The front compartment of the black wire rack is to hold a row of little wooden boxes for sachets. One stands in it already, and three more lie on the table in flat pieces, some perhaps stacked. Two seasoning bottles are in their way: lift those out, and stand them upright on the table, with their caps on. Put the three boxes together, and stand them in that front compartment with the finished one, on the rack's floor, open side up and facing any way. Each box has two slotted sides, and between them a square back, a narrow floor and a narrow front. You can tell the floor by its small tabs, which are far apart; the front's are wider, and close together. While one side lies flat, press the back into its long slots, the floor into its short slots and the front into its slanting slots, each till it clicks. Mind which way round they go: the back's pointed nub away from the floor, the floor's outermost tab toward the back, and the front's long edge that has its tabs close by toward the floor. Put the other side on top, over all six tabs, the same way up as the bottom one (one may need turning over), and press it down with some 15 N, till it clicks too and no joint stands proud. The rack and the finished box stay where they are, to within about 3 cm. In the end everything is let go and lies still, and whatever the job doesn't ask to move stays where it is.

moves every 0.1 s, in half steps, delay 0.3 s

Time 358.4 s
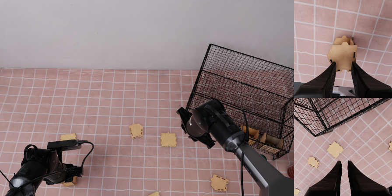C562 R537697324493599514564515425012 L437717292500600498599501511027

L490578452473500505500
L489576460471500509500
L490576467469500510500
L487576458474500513500
L486576452480500514500
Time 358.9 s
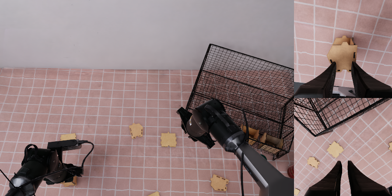C562 R537697324493599514564515425012 L437717292499600497599501511027

L483574442487500510500
L482574431489500507500
L484574432488500497500
L488572432481498490500
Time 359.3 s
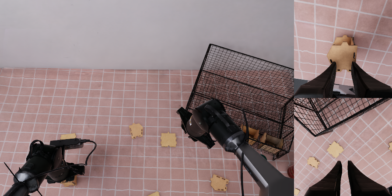C562 R537697324493599514564515425012 L437717292495600496599505511027

L489574438473498487500
L490574446469498488500
L491574457467498492500
L492576467464500498500
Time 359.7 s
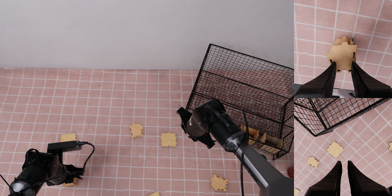C562 R537697324493599514564515425012 L437717292500600502599499511027

L492576469465500506500
L492576469470500514500
L492576465478500515500
L491576459484500516500
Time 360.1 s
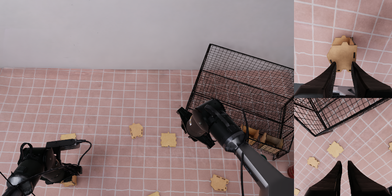C562 R537697324493599514564515425012 L436717292503600495599497511027

L488574446489500509500
L486574436494500503500
L487574438490498499500
L487574440480498496500
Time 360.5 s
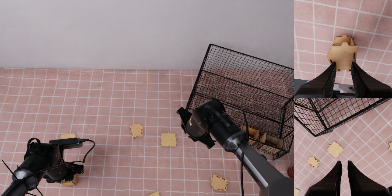C562 R537697324493599514564515425012 L437717292498600494599503511027

L491560455479498493500
L494546469483500494500
L497512492492500499500
L501480512502502504500
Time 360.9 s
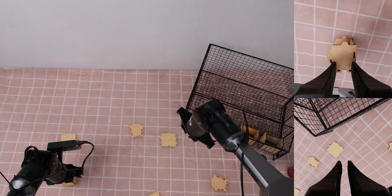C562 R537697324493599514564515425012 L437718292501600500599499511027

L498476514502500504500
L494476515
L494484517502500500540
L494490517502500500540
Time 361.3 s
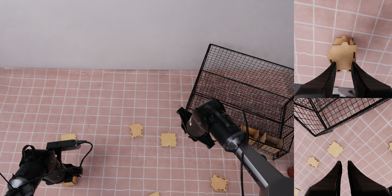C562 R537697324493599514564515425012 L436717292501600499599499511027

L495496511502500500527
L495500509500500500508
L497500506
L497500506
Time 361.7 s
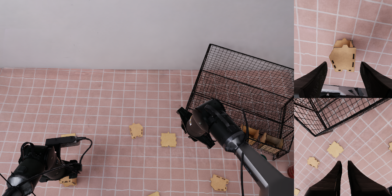C562 R537697324493599514564515425012 L436714294500600500599500511063

L497502506
L498502504
L498502504
hold
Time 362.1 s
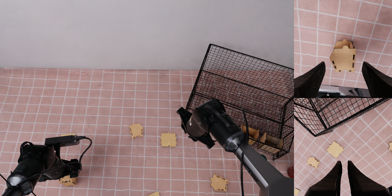C562 R537697324493599514564515425012 L436714294500600500599500512067

hold
hold
hold
hold
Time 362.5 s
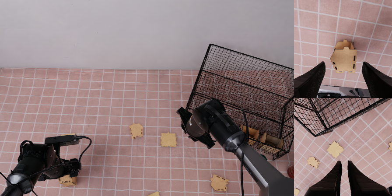C562 R537697324493599514564515425012 L435715295500600499599500511068

L502502498500500500460
L504502497500500500460
L507506493500500500472
L507508489500502500491
L508510487
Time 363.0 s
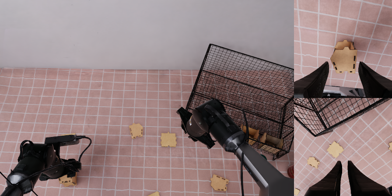C562 R537697324493599514564515425012 L435715295500600499599500511034

L507510489
L507508493
L506508497
L504508498
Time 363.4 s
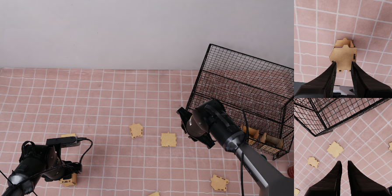C562 R537697324493599514564515425012 L436716293500600498600500510026

L502510498
L502512496
L503514492
L501514490498498500500
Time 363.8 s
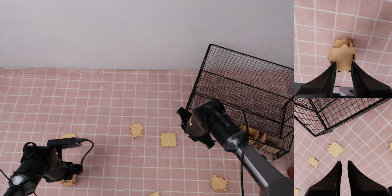C562 R537697324493599514564515425012 L436716293500600498600500510026

L501512490
L501510490
L501510490
L501510490
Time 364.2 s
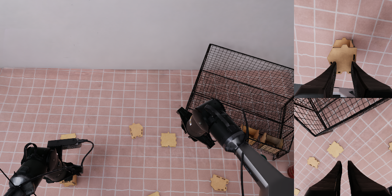C562 R537697324493599514564515425012 L436717293500600499600500510026

L501510490
L501510490
L501510492
L501510492
L501510492
L501510492
L501510492
L501510492
L501510492
L501510492
L499518494
L497526496
L494542497498498502500
L493554505502498502500
L492562517508500503500
L490570529512498503500
L493564562528498501500
L495558594542500501500
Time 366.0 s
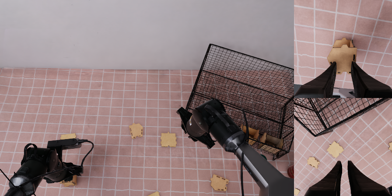C562 R537697324493599514564515425012 L436717293500600500599500510026

L497556604546500502500
L501554611546500502500
L505554605544500501500
L508554604542500501500
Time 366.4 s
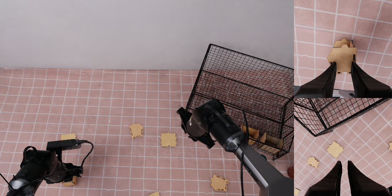C562 R537697324493599514564515425012 L436717293500600504599500510026

L508554604542500501500
L508552604540500499500
L503552607541500495500
L500500500500500500500
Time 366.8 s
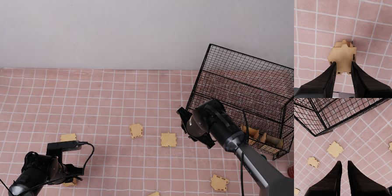C562 R537697324493599514564515425012 L436717293497600508599502510026

L500500500500500500500
L500482486
L500476484
L499488494
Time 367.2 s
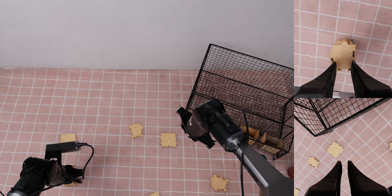C562 R537697324493599514564515425012 L437717293497599510599502511026

L500484498492500497540
L500480496484500496540
L502476496480500496529
L504478497479500493509
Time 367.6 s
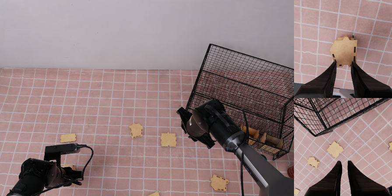C562 R537697324493599514564515425012 L436715291497600509599502511033

L502484502487500494500
L499490510493500495500
L499494512
L498494514
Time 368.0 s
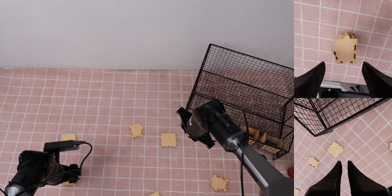C562 R537697324493599514564515425012 L436712290498600499599502511068

L501494510
L503494508
L503492506
L505492507
